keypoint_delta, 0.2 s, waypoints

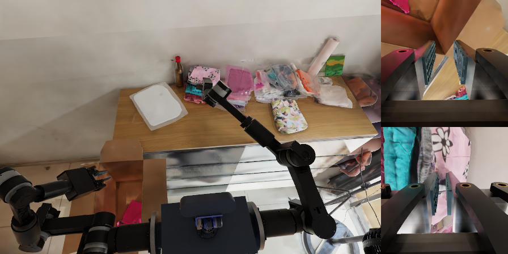R 65 871 858, -2 53 85, 9 -84 53, 9. L -374 835 292, 17 87 46, -55 -31 78, 23. Camera 1345, -2 84 54, 100 2 0

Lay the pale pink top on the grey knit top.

R500502500502494503500509494 L500500500498499503502501497
